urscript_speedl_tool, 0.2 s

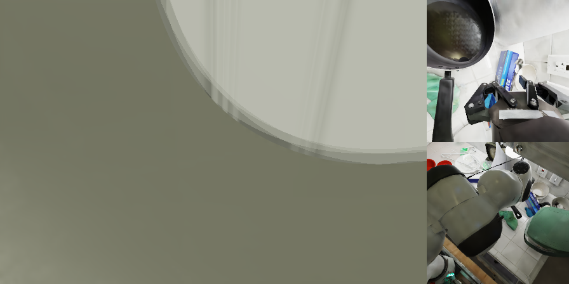R -1105 857 1912, -37 92 15, -74 -39 55, 58. Camera 964, 0 54 84, 100 0 0

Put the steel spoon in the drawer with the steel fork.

speedl(in_tool([0.043, 0.069, 0.043, 0.21, 0.31, 0.12]), a=5)
rq_move(79)
